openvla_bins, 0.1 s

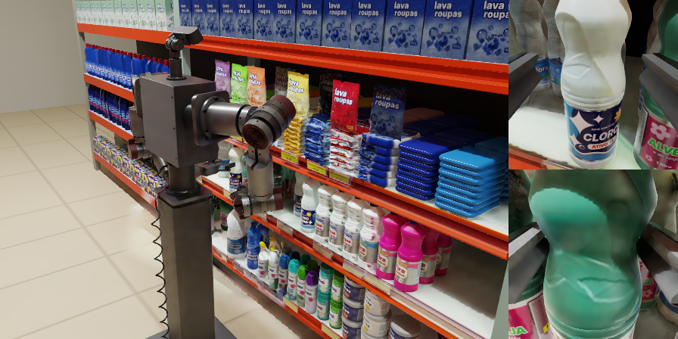R 91 21 2040, 45 -21 87, 89 16 -42, 62. L -131 -34 2197, 59 -20 79, 81 20 -55, 72. Camera 892, 0 -94 -34

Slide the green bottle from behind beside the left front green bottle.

128 128 129 128 128 128 69 128 128 128 128 128 128 226
